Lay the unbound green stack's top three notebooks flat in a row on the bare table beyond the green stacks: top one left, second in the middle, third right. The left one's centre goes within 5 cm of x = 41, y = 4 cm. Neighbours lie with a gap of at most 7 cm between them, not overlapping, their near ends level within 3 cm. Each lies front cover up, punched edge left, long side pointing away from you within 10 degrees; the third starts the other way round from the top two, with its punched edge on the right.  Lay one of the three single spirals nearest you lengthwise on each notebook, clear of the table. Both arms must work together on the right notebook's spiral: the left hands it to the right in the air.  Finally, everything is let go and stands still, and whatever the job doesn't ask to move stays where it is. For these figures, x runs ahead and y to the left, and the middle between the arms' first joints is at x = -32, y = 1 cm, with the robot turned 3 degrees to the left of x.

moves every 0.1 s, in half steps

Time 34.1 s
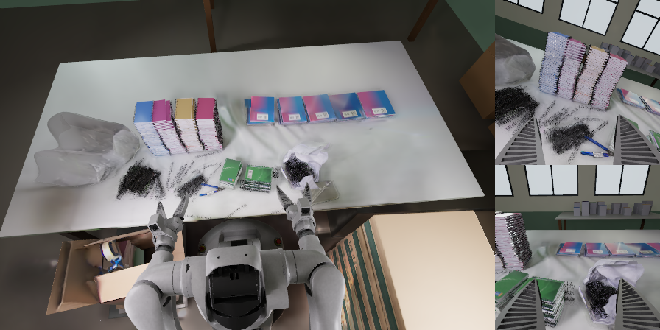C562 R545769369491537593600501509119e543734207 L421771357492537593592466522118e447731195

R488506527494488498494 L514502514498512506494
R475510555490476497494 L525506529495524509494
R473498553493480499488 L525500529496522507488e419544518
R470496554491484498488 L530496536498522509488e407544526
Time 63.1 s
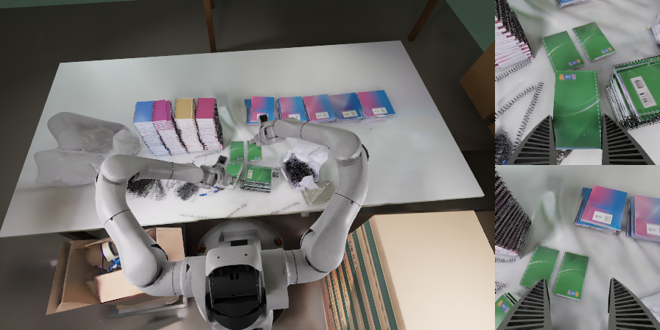C562 R514787438488589543596499529095e581678348 L476809401516589543594498467075e406671339

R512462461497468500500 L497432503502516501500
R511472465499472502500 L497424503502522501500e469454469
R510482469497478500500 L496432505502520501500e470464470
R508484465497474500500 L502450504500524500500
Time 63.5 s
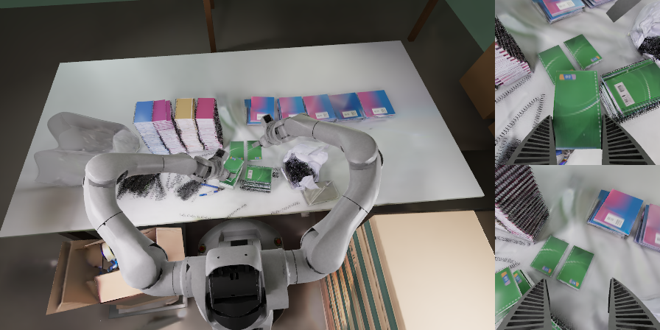C562 R516781432479589540588499547095e588674343 L477797400522589540589499454075e401663334

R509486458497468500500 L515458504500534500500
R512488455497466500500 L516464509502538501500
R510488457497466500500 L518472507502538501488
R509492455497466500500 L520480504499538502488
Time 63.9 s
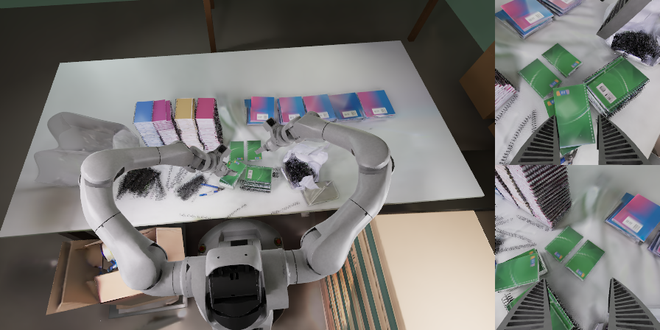C562 R519779424471590533573499568095e593673338 L481791400533589533573498432059e402659332

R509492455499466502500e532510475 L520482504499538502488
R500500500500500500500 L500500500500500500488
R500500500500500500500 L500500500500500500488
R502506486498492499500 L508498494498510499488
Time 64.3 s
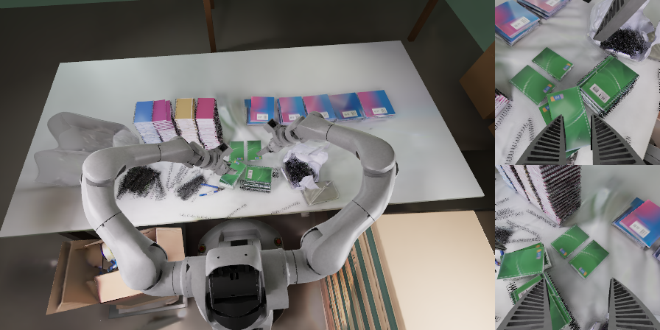C562 R519779422468590531567498574095e596674337 L482790400536589529566498425039e403658332

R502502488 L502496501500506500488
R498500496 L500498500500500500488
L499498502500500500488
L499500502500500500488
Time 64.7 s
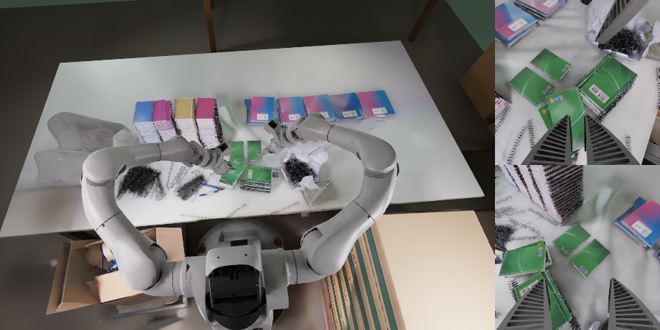C562 R520779421468590530567499575095e596674336 L483790400536589529565498424018e403658332

L500500500500500500489
L500498500499500502491
L500500500499500502494
L501500498500500500495
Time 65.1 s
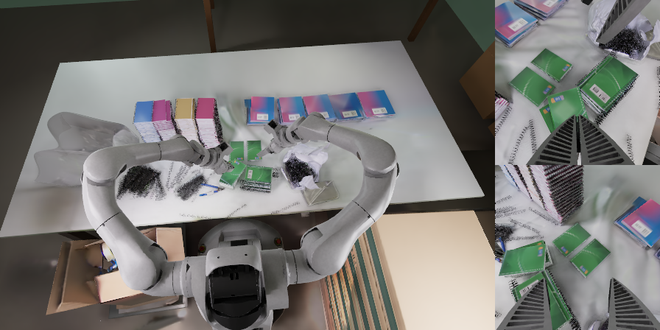C562 R520779421468590530567499575095e596674336 L482790400536589529565499424001e403658332

hold
hold
hold
hold
L490508499502492494540
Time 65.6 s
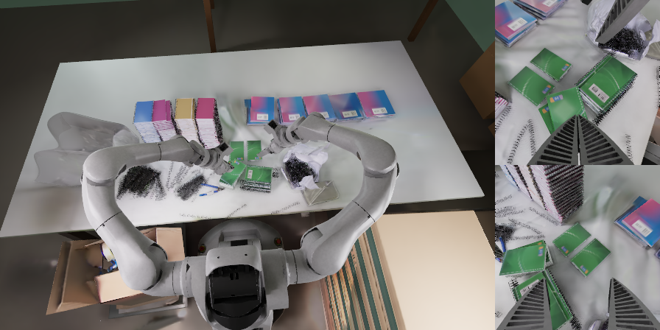C562 R520779421468590530567499575095e596674336 L482790400536588530566498425006e402658332

L480516496505484488540
L478528489502480486540
L482530490502480486540
L484538491503480487540
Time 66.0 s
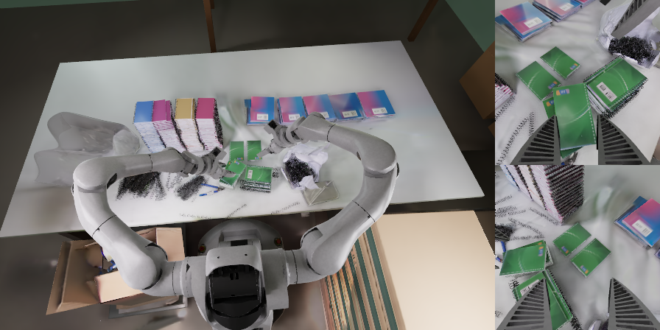C562 R520779421468590530567499575095e596674336 L478794400539584537575494434068e394664329

L488540493503482487535
L494530495502490491520
L498524496502494494508
L501522498502494494500e486532498
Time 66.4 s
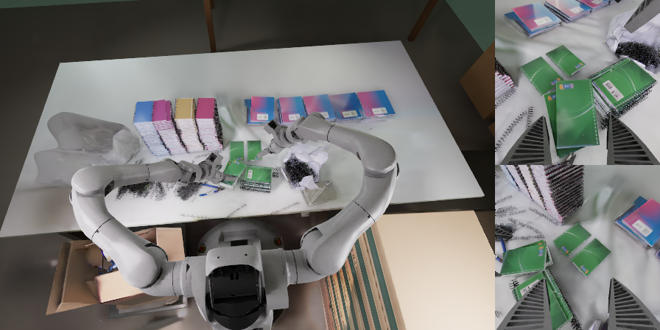C562 R520779421468590530567499575095e596674336 L477800400541581542579491440094e389671329

L500524497501494496500e487532500
L501520498
L501516498500498497500
L502512501503496497500
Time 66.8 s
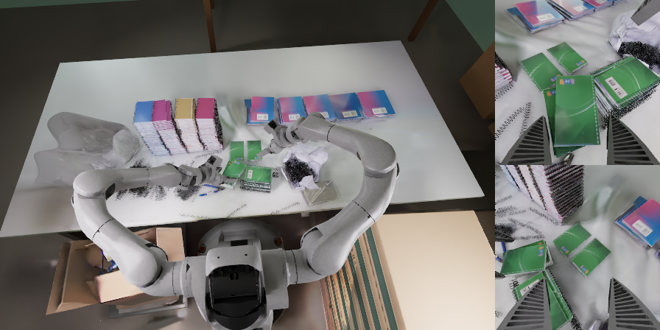C562 R520779421468590530567499575095e596674336 L477803400542580543581489443094e388675329

L502510501
L504512498501498498500
L501512498
L500508500
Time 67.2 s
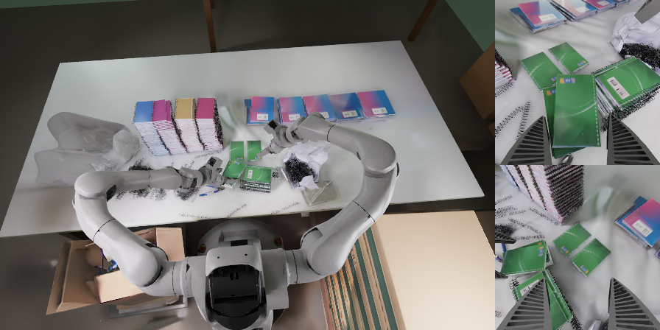C562 R520779421468590530567499575095e596674336 L478805400542579544582488444094e388677329

hold
hold
hold
hold
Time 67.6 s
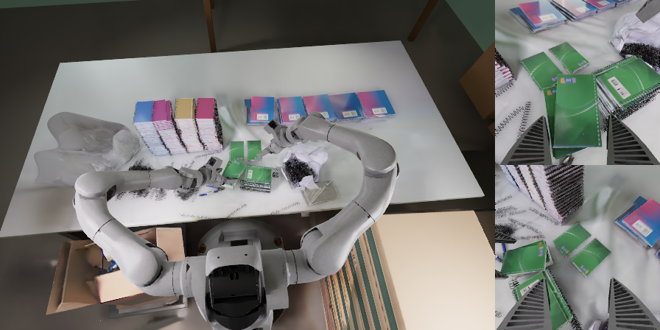C562 R520779421468590530567499575095e596674336 L478805400542579545582488444094e388677329

L503512500
L504522501
L504524501
L503516500
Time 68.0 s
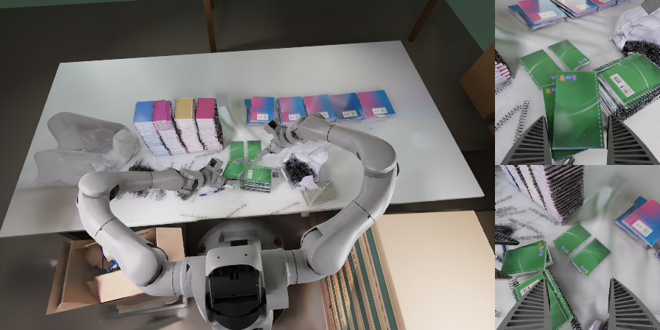C562 R520779421468590530567499575095e596674336 L478809400541579545582489444094e389679330

L503508500501500498494
L503502500501500498494
L500502497500500500488
L500500497500500500488
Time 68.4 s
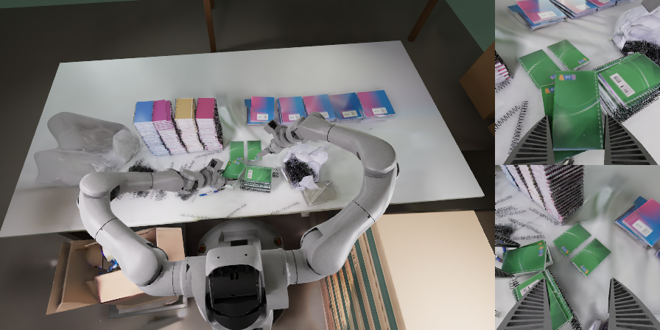C562 R520779421468590530567499575095e596674336 L479809400542579545582489444081e389680331

L498500499500500500488
L500500500500500500488
L500500500500500500488
L500500500500500500488
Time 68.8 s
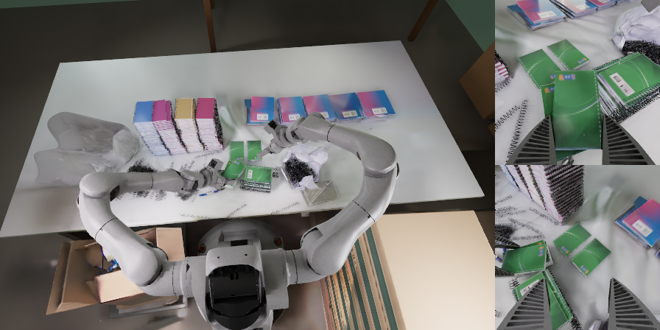C562 R520779421468590530567499575095e596674336 L478809400542579545582488444076e389680331

L500500500500500500494
L500500500500500500494
L494488498500500500494
L490476494500500500504
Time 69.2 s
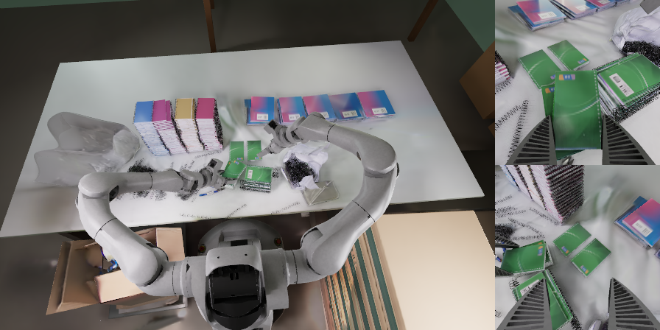C562 R520779421468590530567499575095e596674336 L478808400542579545582488444076e388680330

L493482496
L496492499
hold
hold
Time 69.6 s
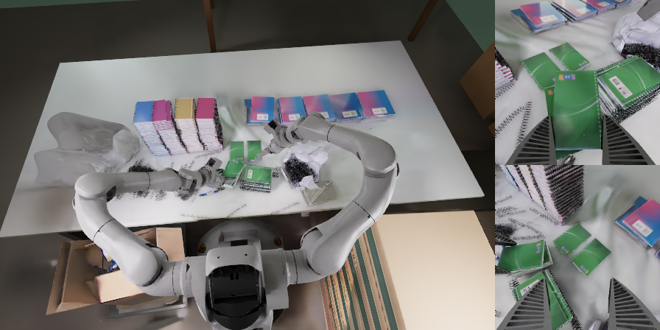C562 R520779421468590530567499575095e596674336 L477806400542578546582489444076e387678329

L501502496
L501502496
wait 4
L498470499497504510500
L496440499493510520500
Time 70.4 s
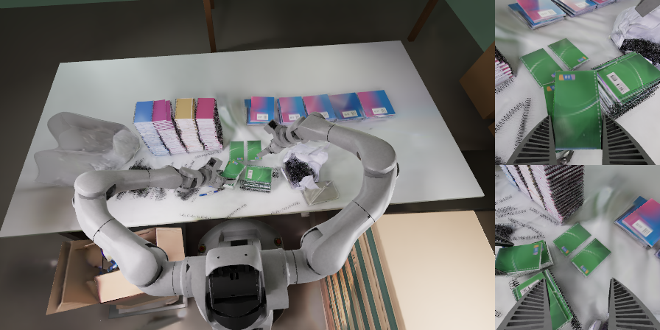C562 R520779421468590530567499575095e596674336 L477804398539582542581490443076e389675329

L498438509499510517500
L504448511501518514500
L511450509498528514500
R503496484500486500500 L520454514500534513500
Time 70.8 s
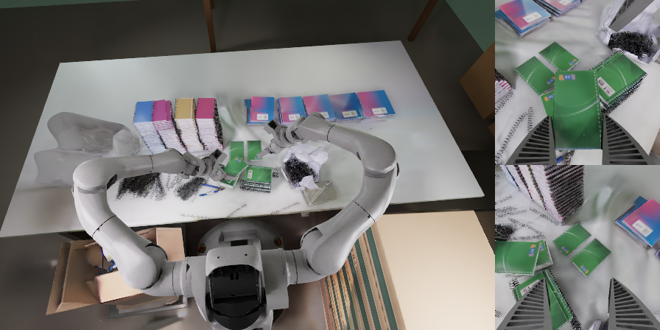C562 R520779421468590530567499575095e596674336 L478795397537586535574496433076e394664329

R507494470500474500500 L520466517502538510500e528480510
R514494468500470500500 L524478512502538507500e522494511
R509492468502470501500 L522488508499536504500
R509492468502472501500 L525490508500538503500
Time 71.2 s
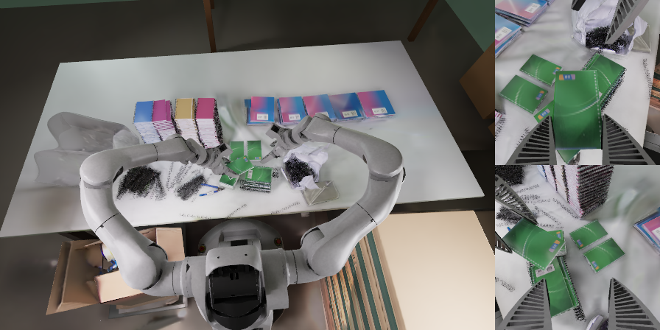C562 R521778413463590522550500587095e599673333 L483789398541588524553499415076e399661332

R506492468502472501500 L527490512500536503500
R497494469502470501500 L532488511502536501500
R490496471502470501500 L534488513503538500500
R476502472500470500500e496512507 L534488513502538501500
